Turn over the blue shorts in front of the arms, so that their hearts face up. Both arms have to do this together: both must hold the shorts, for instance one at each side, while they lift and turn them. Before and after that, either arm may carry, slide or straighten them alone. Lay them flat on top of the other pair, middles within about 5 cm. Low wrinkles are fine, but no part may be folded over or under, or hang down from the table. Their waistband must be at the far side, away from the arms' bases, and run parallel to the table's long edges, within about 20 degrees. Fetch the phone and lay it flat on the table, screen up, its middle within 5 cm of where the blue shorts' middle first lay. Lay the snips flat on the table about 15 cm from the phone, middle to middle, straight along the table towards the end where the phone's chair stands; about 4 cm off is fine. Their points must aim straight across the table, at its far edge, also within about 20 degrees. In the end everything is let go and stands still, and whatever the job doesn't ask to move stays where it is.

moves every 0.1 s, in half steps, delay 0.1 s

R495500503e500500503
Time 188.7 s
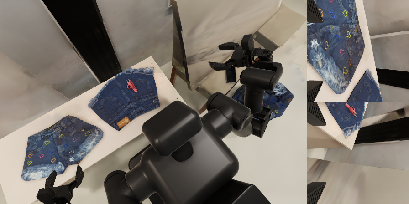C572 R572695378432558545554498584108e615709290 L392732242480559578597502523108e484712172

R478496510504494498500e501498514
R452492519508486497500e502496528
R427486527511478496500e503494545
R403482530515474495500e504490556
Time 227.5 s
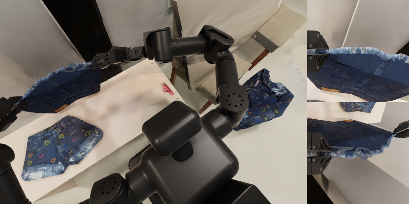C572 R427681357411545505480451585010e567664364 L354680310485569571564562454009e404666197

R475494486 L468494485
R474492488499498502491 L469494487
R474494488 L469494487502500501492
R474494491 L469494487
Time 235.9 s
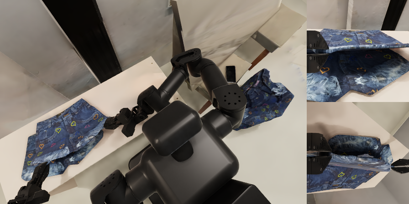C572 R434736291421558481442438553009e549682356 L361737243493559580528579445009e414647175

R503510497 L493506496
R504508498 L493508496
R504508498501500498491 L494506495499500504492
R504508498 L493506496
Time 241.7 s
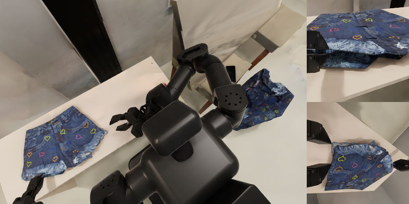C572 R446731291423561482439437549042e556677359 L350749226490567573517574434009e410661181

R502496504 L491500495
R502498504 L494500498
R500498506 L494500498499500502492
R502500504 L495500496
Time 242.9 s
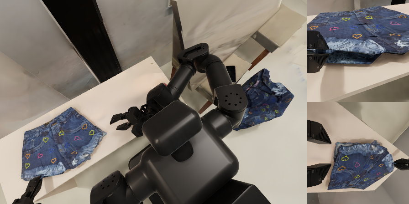C572 R446730292423561482439437549042e556677359 L348750224489568572515573433009e409662183

L494500498499500502492
L495502496
L497500497
hold
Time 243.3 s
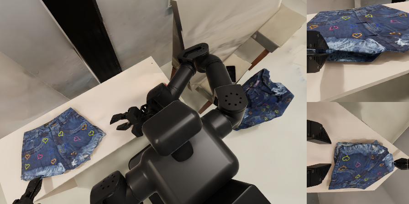C572 R446730292423561482439437549042e556677359 L348750223489569572515572432009e409663184

hold
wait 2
L498500499502500501532
L498500499500500500532
L501502498497500500526
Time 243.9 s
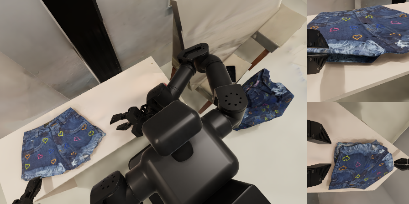C572 R446730292423561482439437549042e556677359 L347750223489569572514573433021e409663184

L500500503500500500511
L504504495
hold
L499498504
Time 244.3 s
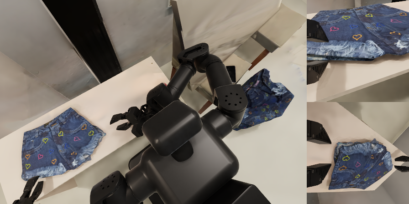C572 R446730292423561482439437549042e556677359 L347751223489569571515572432040e409663184

hold
L505492488
L509484481
L509492484
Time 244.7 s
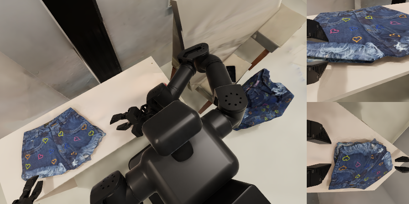C572 R446730292423561482439437549042e556677359 L347749223488568572514573433040e409662183

L512492489500500500513
L513484488500500500513
L515482479498500499510
L516482485
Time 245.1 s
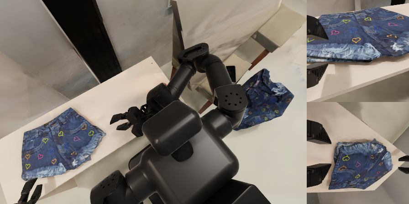C572 R446730292423561482439437549042e556677359 L349745220488568572514573433050e411656179

L516482485
L510488488
L509488492500500500508
L511480494500500500508
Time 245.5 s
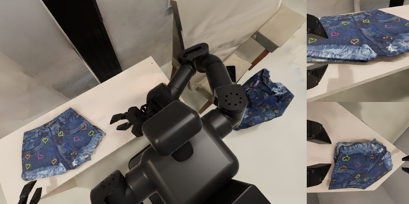C572 R446730292423561482439437549042e556677359 L351742218488568572514573433054e413651176

L512474492498500499506
L512476492
L514476493
L510484495
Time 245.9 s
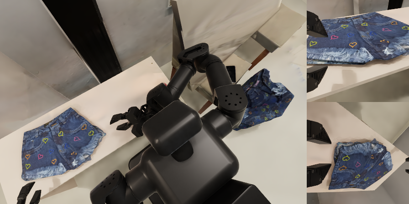C572 R446730292423561482439437549042e556677359 L354737216488569572515573433060e415646174

L508484497
L510478498
L505484497
L501496498
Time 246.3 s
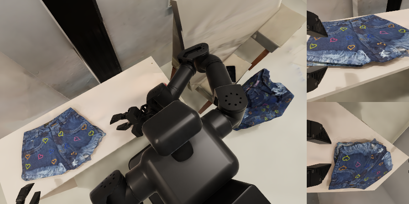C572 R446730292423561482439437549042e556677359 L355733215488569571515572433060e416643173

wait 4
R497498500e500500500
R497496500494504500500e507508498
R497490500485510503500e515518495
R499488502477516502500e526530491
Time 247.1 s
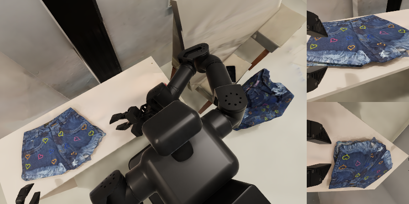C572 R446729292422560482441438552042e557678359 L355733215488569571515572433060e417642172

R499484510472520502500e533538486
R500482518469526502500e541544483
R505484528465532501500e548548478
R510488538460536500500e558550473
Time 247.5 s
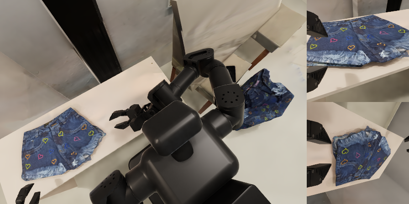C572 R446726295418555484452450572042e564685356 L355733215488569572515572433060e417642172

R519496554460540497500e566548470
R529504567461544496500e573544465
R541512578460546494500e581540462
R556524585463548491500e586532458
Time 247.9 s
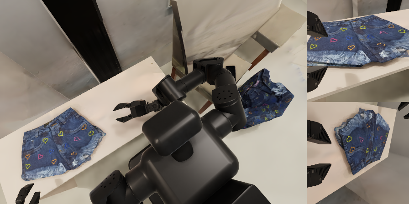C572 R450725307416553493476474594042e577694350 L355733215488569572515572433060e417642172

R571536593465552488500e586524455
R585542592468552485500e586514455
R600550589472550481500e586504455
R612550584473548479500e585494457
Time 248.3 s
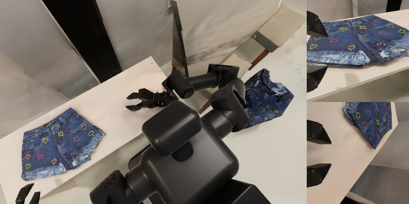C572 R465732326422561510511498599042e594698342 L355733215488569572515572433060e417642172

R622550576477546478500e583484459
R627548567481544476500e577476463
R626544553483540474500e567470468
R625538542485536474500e560466473
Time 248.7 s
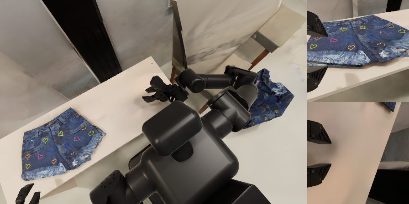C572 R490741341438576522543509590042e610694334 L355733215488569572515572433060e417642172

R619530534488530474500e554462478
R611522527490526475500e544462483
R599514520491522477500e539462486
R587510512494518479500e530466489
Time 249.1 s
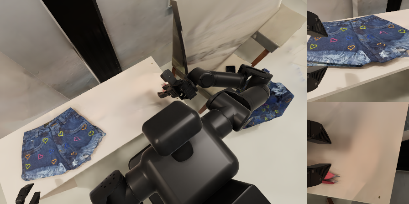C572 R513746348459587526563506578042e620687330 L355733215488569572515572433060e417642172

R572506509496514483500e525470493
R557504504495512485500e518476494
R540504503496508489500e511482499
R523502501498504496500e507488498
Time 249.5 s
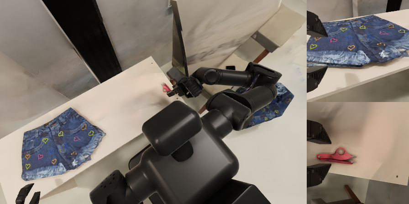C572 R527747349472592527570501571042e625681329 L355733215488569572515572433060e417642172

R511502499e504494498
R504502498
hold
hold
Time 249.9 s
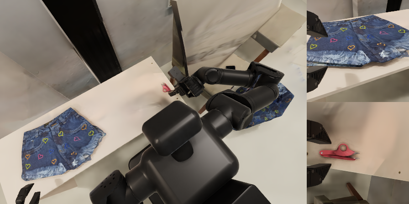C572 R529747350473592527571500570042e626680328 L355733215488569572515572433060e417642172

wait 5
R497512503
R495524503
R496520505
R493520505
R492524509
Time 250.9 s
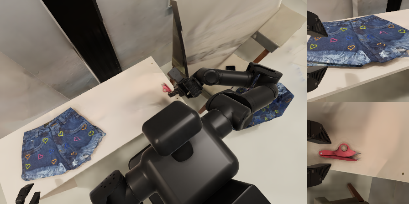C572 R528751350473593526571500571042e625681328 L355733215488569572515572433060e417642172

R492526506
R493524508
R493520505
R495518506
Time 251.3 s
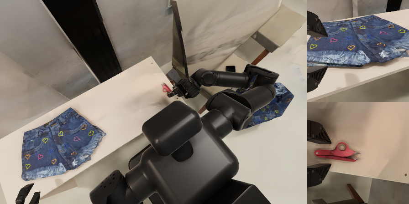C572 R527756351473593527571500570042e624683328 L355733215488569572515572433060e417642172

R493518505
R495512506
R496506502
R497504503
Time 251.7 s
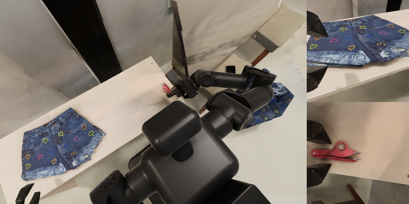C572 R526759352473593526571500570042e623685328 L355733215488569572515572433060e417642172

R499502502501500498466
R497500503501500498466
R496500502500500500474
R500500500500500500490
